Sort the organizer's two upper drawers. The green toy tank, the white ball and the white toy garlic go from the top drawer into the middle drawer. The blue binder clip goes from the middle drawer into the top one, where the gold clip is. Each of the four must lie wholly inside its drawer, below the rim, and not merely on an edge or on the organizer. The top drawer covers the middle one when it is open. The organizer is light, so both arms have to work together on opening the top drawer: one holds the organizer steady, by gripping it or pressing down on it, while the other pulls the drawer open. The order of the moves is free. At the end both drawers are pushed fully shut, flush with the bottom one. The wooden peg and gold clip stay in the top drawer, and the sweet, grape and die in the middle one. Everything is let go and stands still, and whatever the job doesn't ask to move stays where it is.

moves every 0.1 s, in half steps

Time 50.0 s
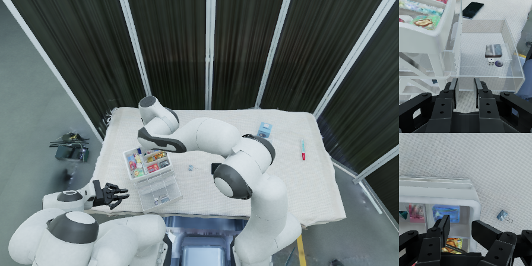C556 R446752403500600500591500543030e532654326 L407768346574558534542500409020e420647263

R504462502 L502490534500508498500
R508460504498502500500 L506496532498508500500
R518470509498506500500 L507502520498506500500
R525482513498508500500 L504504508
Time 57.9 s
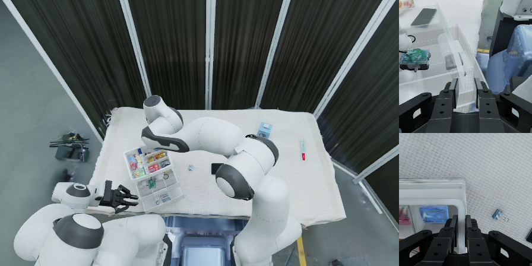C556 R450752404500600501592500539008e534653326 L421767335581558506510497401020e422647262

R498500496 L516502461508520500500
R498500496 L514502463506518500500
R498500498 L513502469506516500500e516498501
L509504476508512500500
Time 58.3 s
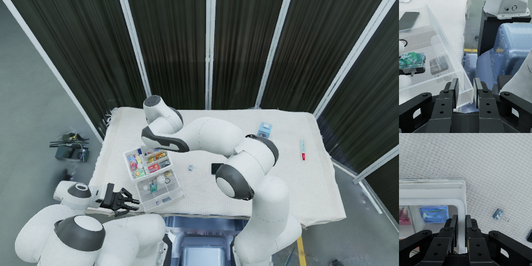C556 R450752404500600500592500539008e534653326 L423767329582558498499497400020e423647261

L507504480508510500500
L507506480506510500500
L507506480506510500500
L507506480506510500500
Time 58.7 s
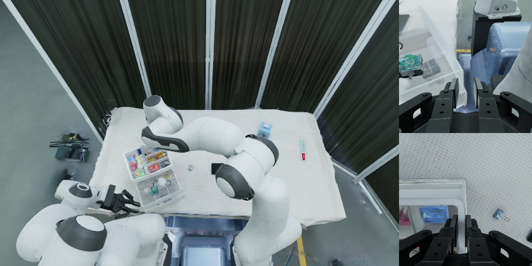C556 R450752404500600500592500539008e534653326 L425767326581558493493497400020e424647261

L503506486508506500500
L502506492508502500500
L500506496508500500500
L500506498506500500500
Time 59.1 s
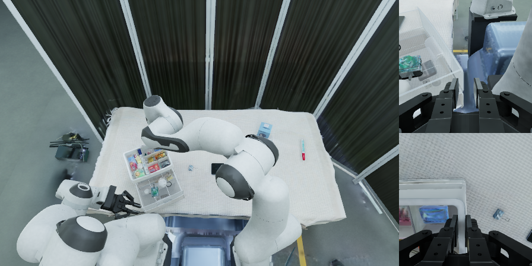C556 R450752404500600500592500539008e534653326 L425767325581557491491497400020e424647260

L500506498506500500500
L500506498506500500500
L500506498
L498506498
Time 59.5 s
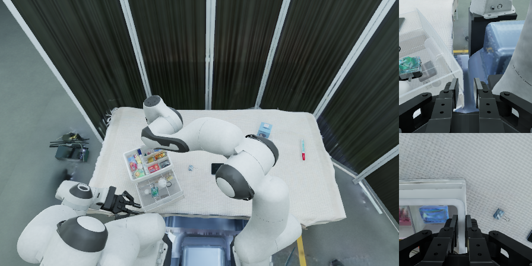C556 R450752404500600500592500539008e534653326 L425767325582557492490499400020e424647260

L498504500
L498504502
L498504502
L498504504
L498504504
L498504504
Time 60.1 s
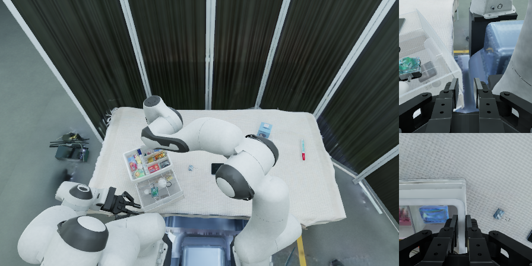C556 R450752404500600500592500539008e534653326 L425767325582557492490500400020e425647260

R500500502500500500522 L478500493499494488500
R500500502500500500522 L457496482499488474500
R500482502500500500522 L432490465497490474500
R504466506500498498513 L407488450493498478500
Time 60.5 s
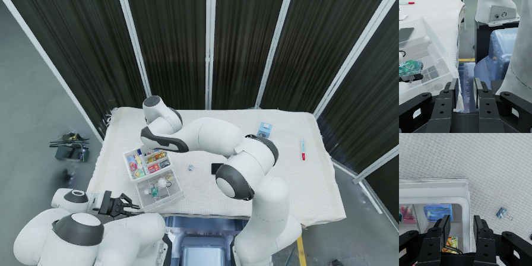C556 R449752403499600499592502539029e534653325 L423766323587550499496505400020e423646263

R508460510 L403490451489504487500
R510438508 L397488445488510493500
R512422503 L397488441488514497500
R514416499 L399488439488516499500
